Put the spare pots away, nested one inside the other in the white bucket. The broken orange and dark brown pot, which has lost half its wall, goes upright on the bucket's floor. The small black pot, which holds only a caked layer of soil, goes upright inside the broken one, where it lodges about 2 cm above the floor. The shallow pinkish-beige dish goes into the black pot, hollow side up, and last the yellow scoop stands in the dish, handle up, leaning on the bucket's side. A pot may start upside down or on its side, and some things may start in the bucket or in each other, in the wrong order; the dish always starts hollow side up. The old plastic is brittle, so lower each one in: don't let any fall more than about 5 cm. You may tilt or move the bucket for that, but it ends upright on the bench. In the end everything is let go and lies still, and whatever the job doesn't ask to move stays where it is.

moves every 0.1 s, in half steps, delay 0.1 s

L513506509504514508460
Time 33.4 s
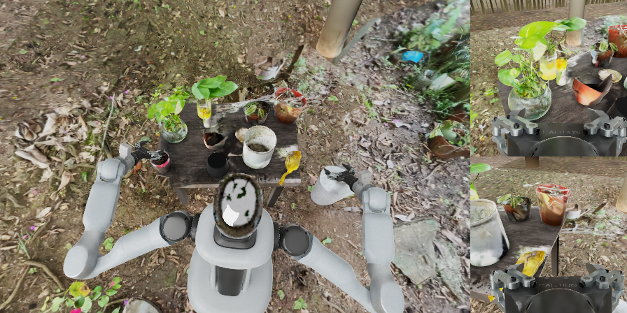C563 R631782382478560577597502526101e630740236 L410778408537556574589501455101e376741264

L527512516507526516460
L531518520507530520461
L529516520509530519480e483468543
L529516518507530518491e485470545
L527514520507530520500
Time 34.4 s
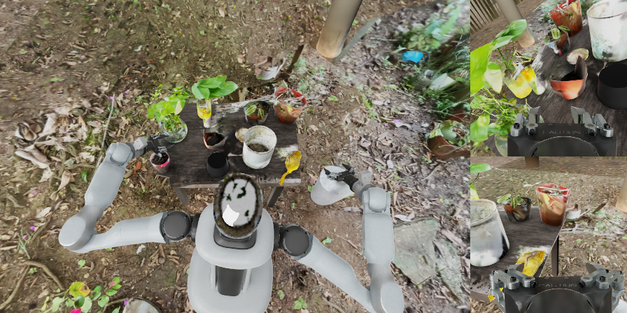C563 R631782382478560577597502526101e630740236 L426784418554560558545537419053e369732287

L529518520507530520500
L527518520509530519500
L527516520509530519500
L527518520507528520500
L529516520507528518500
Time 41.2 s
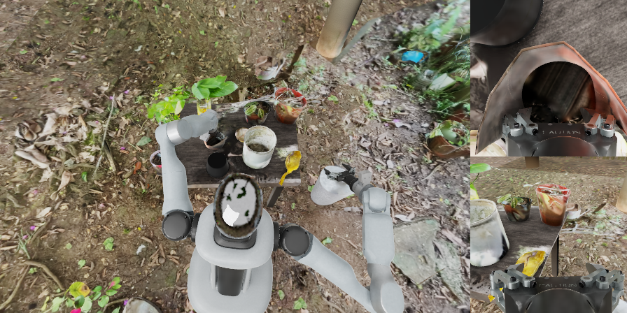C563 R631782382478560577597502526101e630740236 L480842455512597521409502541082e443709379

L498502498500500500518
L498502498500500500518
L498502498498500500518
L500502498498500500518
L500502500500500500518
L500500500500500500518
L500500500500500500518
L500492500500500500518
L500484500500500500518
L504470500500498500518
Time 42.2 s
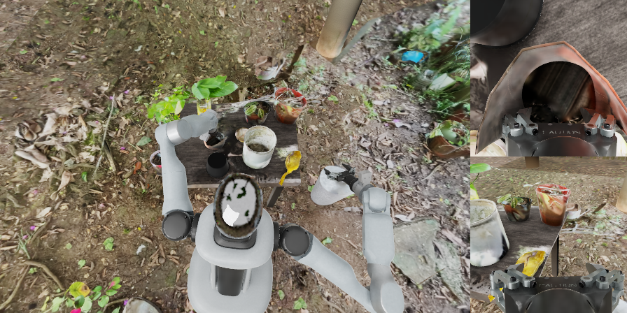C563 R631782382478560577597502526101e630740236 L480842455512597520409503541083e443708379

L506460502502498500518
L522428497508498498518
L535402490512496495518
L545388487512496495518
L543394481510496495518
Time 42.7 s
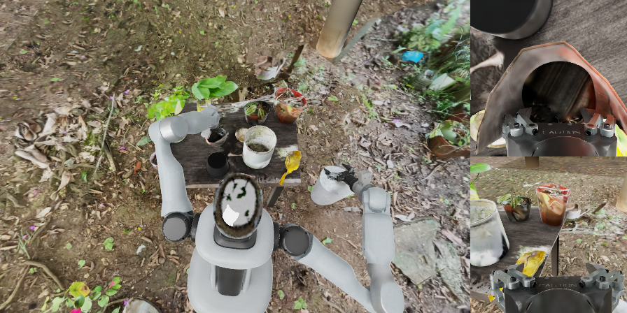C563 R631782382478560577597502526101e630740236 L483825454512596527407501538083e441696375

L543394481512498495518
L543392483514498495518e477440459
L543396483512496495518e480446461
L545394483512496495518
L559400480514496495518
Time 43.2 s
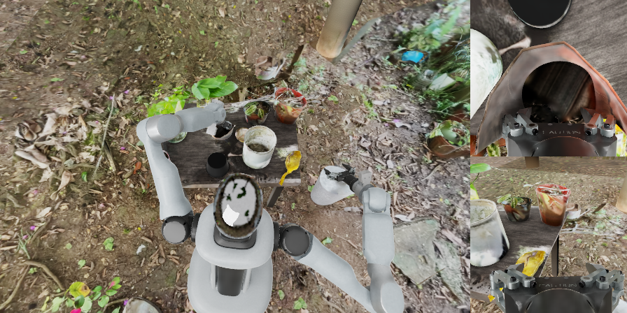C563 R631782382478560577597502526101e630740236 L492798450513592537406500533083e437680365

L571412474514496495518
L576448467502498498518e517482491
L572472472492498498518e525504509
L573482478488498499518
L546480493494498498518
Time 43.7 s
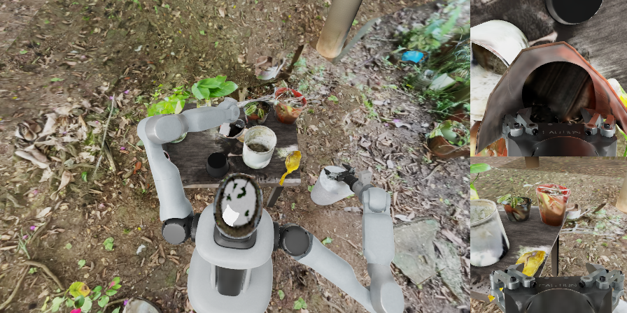C563 R631782382478560577597502526101e630740236 L509784443513591539404501529083e441673361

L548490493496498498518e515516515
L557502482494496500518e520526525
L577502475492498498518
L549496489496500498518
L548496491496498498518e515524519
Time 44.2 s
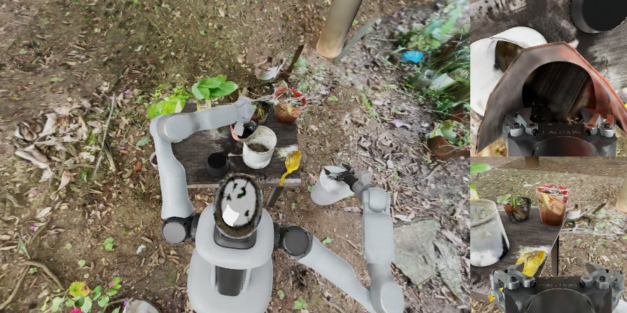C563 R631782382478560577597502526101e630740236 L522785438512594533404503527083e449677365

L559502482492496498518e522536527
L573502478490498497518
L549496489496498498518
L538494494498498498518e511528517
L538498492496498498518e505538522
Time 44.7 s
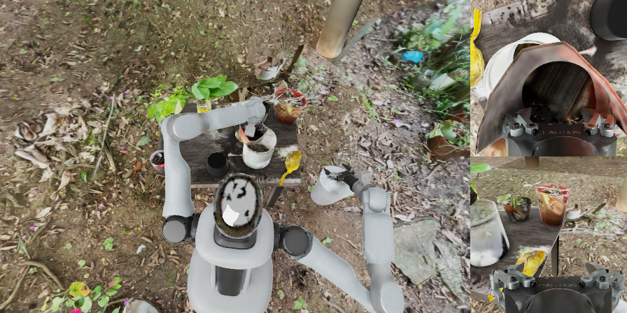C563 R631782382478560577597502526101e630740236 L535786433510596527403504524083e456683370

L540498492496498498518
L534494494498500498518
L528494494498500498518e503528514
L520496497498498498518e495536518
L520496497498498496518
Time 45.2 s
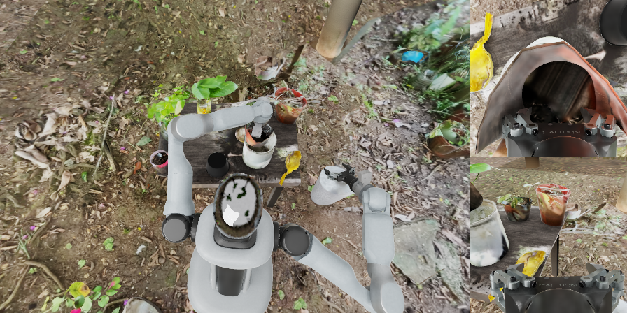C563 R631782382478560577597502526101e630740236 L541788431510597524403504524083e458690374

L518492501500500498518
L518494499500500498518
L520496495498500498518e503528512
L514496499498498500518e497534514
L510494501500498498518
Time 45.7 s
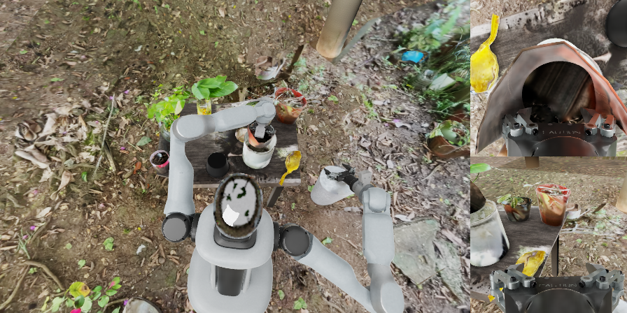C563 R631782382478560577597502526101e630740236 L544788429510597522403505523083e459695376

L506490504502500498518
L504492502500500498518
L504494502500500498518
L504494502500500498518
L502494502502500498518
L502496502502500500518
L500498498500500500518
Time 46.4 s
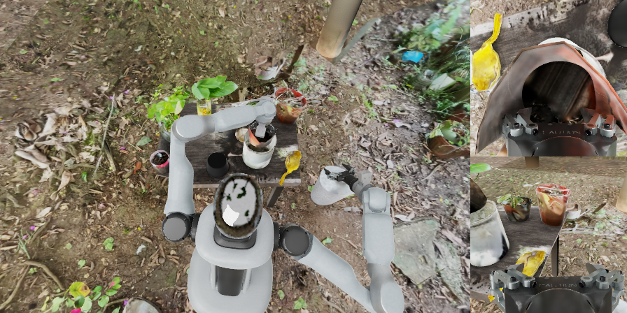C563 R631782382478560577597502526101e630740236 L545787430511597523403506522083e459697377

L502500498500500500518
L500500500500500500518
L500500500500500500518
L498526500500500500518
L498552502500500500518
L496570500500500500518
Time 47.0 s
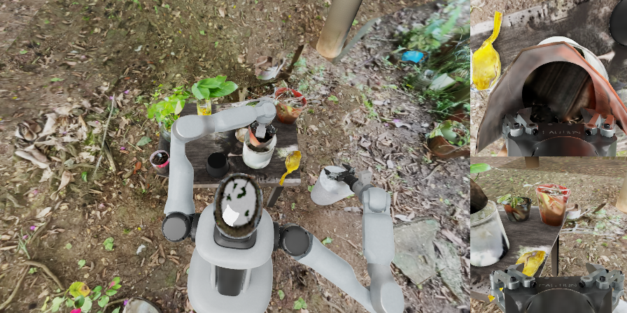C563 R631782382478560577597502526101e630740236 L545792430511597523403506522083e459700377

L496568502500500500518e491554517
L498568502498500500518e493560518
L500568506498500498518
L501562512500500498518
L499566510500500500518
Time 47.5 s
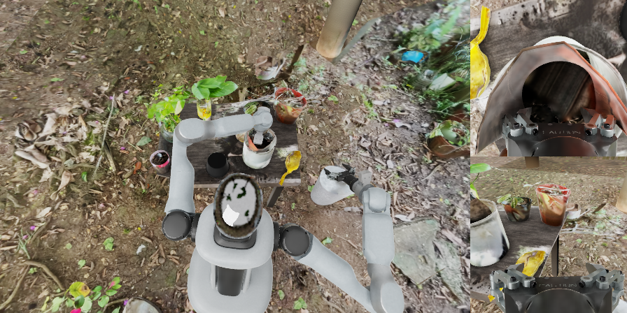C563 R631782382478560577597502526101e630740236 L545807432512597523403507523083e458711381

L498570508500500502518e507558510
L498572508500498502518e506562508
L502570504498498500518
L502560502500500498518
L498552500500500500518
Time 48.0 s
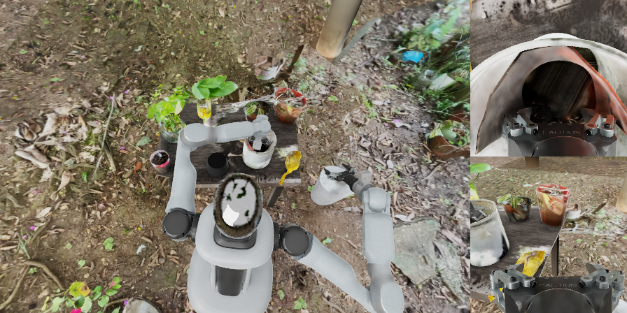C563 R631782382478560577597502526101e630740236 L545826433512597523403507523083e460724382

L496528500500500500518
L500522502500500500518e496534500
L500526502500498500518e496540500
L498530496498498500518
L498518504500500500518
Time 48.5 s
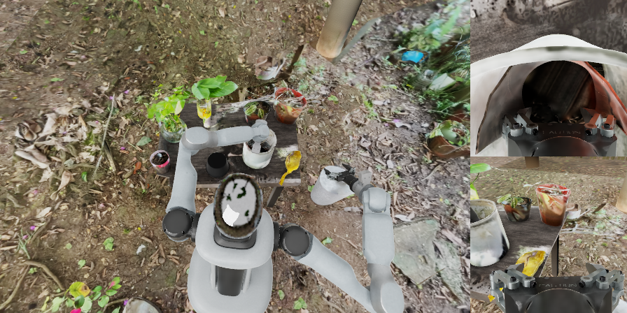C563 R631782382478560577597502526101e630740236 L545833433511597523403506523083e460731383

L500516502500500500518
L500512500500500500518
L500512500500500500518e496522498
L500514500500500500518e496524498
L498518498500498500518
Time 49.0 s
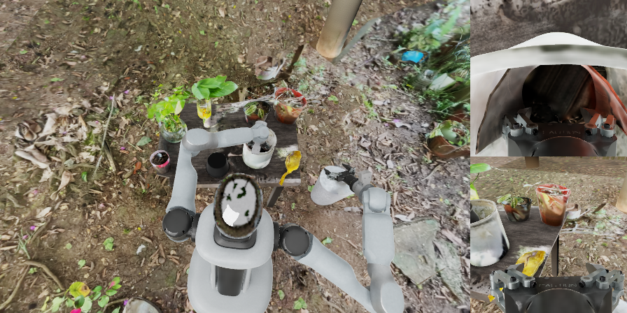C563 R631782382478560577597502526101e630740236 L545836433512597523403506523083e461733382

L498512502500498500518
L500508500500500500469
L500504500500500500469
L500504500500500500475
L500504498500500500491
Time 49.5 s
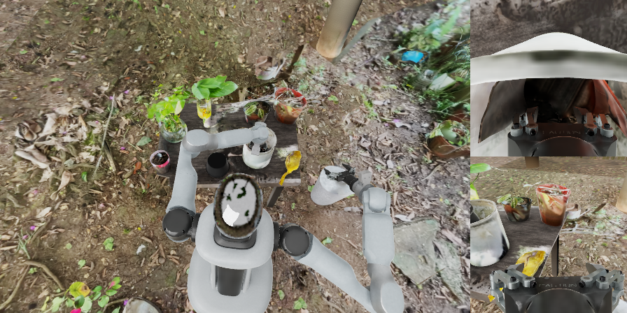C563 R631782382478560577597502526101e630740236 L545838434512597523403506522054e460735382

hold
L500500500
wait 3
L500454500
L500406500
L504380504
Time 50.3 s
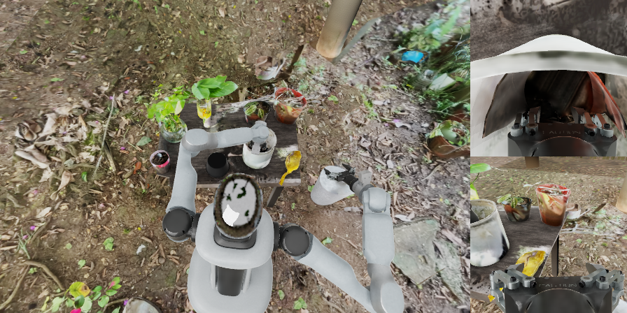C563 R631782382478560577597502526101e630740236 L544829434511597523403506522053e459731382

L502388498
L502390498
L502388500
L498388500
L494388498
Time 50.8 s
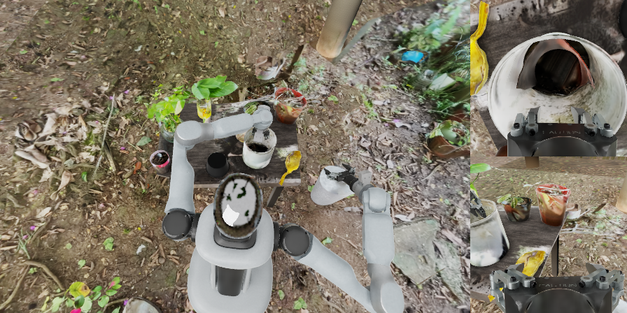C563 R631782382478560577597502526101e630740236 L545800433511597523403506522053e455716381

L470420494500504500508
L449452489498508502508
L435470486496508504506e447454485
L465480490e473456486
L457490491498504502500
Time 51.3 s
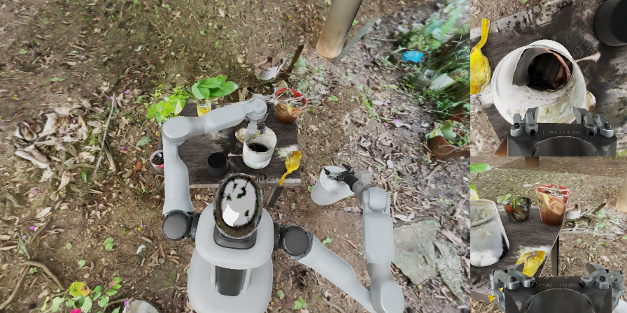C563 R631782382478560577597502526101e630740236 L534785432511597521404505526060e446705379

L441498482494508502500
L427488486496508502500
L455494489498506502500e465474484
L459512488498506502500e471480486
L445526485496510504500
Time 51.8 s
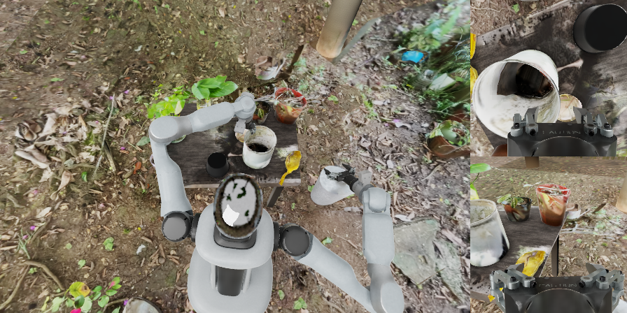C563 R631782382478560577597502526101e630740236 L523784429511598518405505532060e436701376

L429532484494510504500
L459520486496506502500
L469532488498504502500
L463548488498508502500
L451560485494508502500
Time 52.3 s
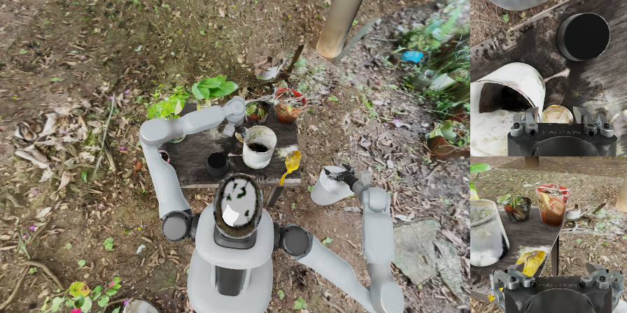C563 R631782382478560577597502526101e630740236 L510791427510598515408503538060e428702373

L471536490496504502500e503456486
L468532494498506504500
L461548490496508502500
L447558489496506506500
L467540490498504504500
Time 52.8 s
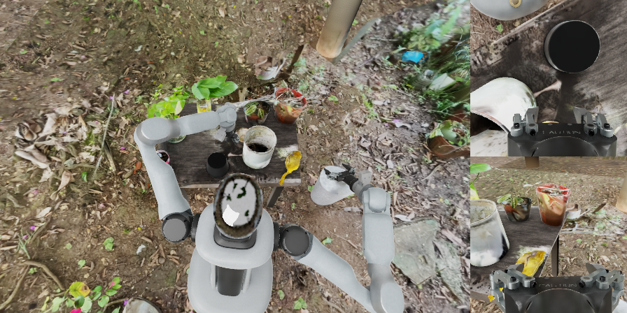C563 R631782382478560577597502526101e630740236 L501803425509599511410503543060e427694370

L477532487496504502500e500496498
L477530491498504502500e506488498
L476528495498504502500
L482522493
L484518495498502500500
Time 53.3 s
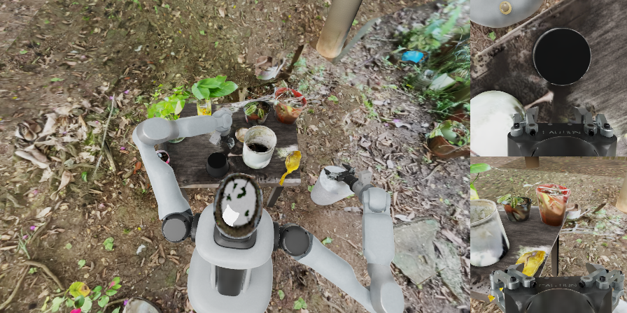C563 R631782382478560577597502526101e630740236 L495811423507599509412502547060e427694370

L490516495e514482497
L490516495e522478497
L488512497500502502500
L488512497498504502500
L492512496
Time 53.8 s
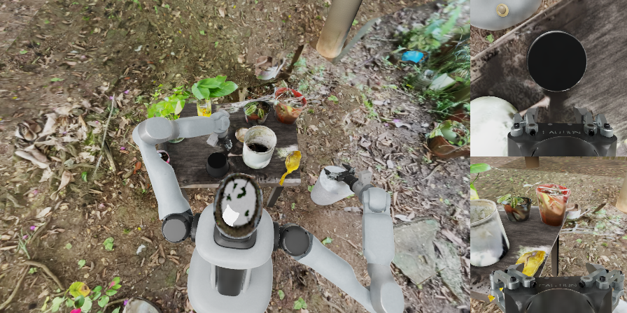C563 R631782382478560577597502526101e630740236 L492815423507599508412503548060e428692369

L494510498e524478497
L496504500e524474497
L496498502
hold
hold
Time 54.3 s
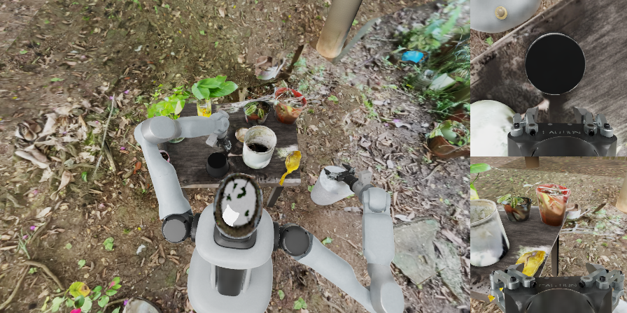C563 R631782382478560577597502526101e630740236 L491816422507599507413503549060e432690370

hold
L500530500
L502560500
L500550496
L500544500500502500500e531506512
L502558504e537514516
L494546498
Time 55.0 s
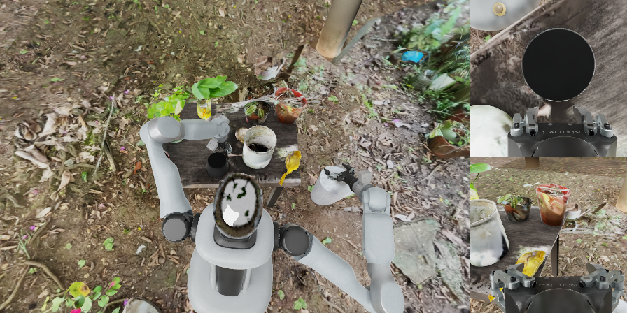C563 R631782382478560577597502526101e630740236 L492830422508599508413503550060e435695373

L494532494
L496530494
L489526481
L484512473e500488496
L480504463e495478490
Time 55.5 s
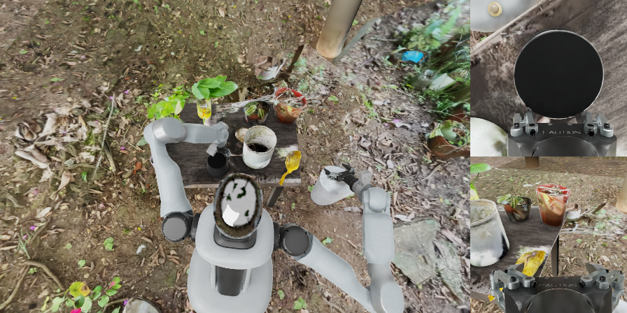C563 R631782382478560577597502526101e630740236 L490836420508599508413503549060e436697374

L473504454
L473504448
L471502450
L473502450
L475504453e489482489
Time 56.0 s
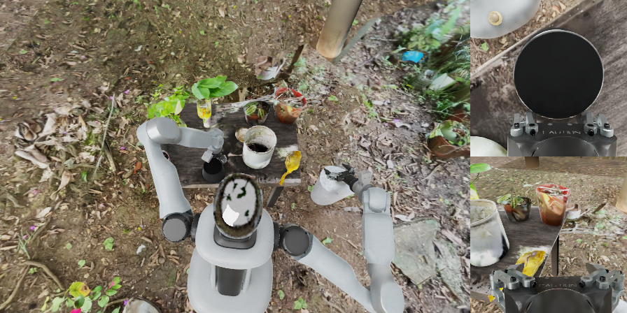C563 R631782382478560577597502526101e630740236 L484836410508599508413503549060e432693371

L484504467e500484492
L486502471
L486502473
L486502475
L489502479
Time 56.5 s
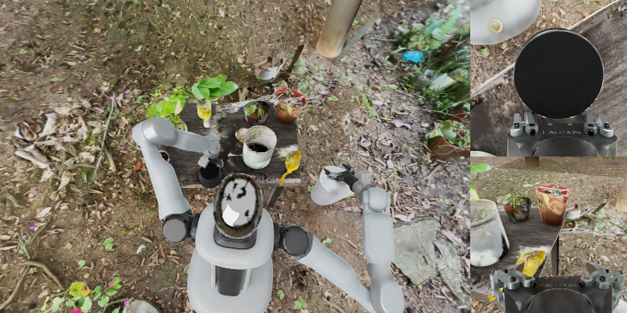C563 R631782382478560577597502526101e630740236 L481836403508599508413503550060e430690369

L491502485
L491502487
L491502485
L489502483
L489502483
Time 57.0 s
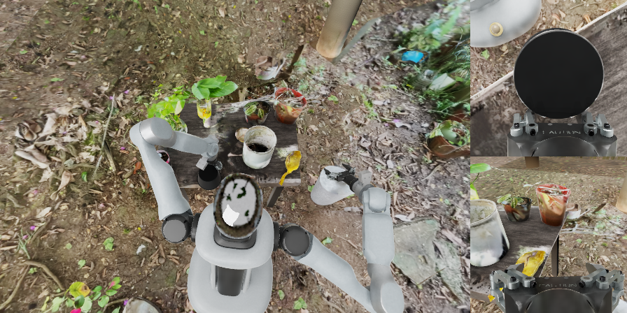C563 R631782382478560577597502526101e630740236 L479836400508599508413503550060e428689368

L493502488
L496502494e506496500
L498502496
L498502496
L498502496
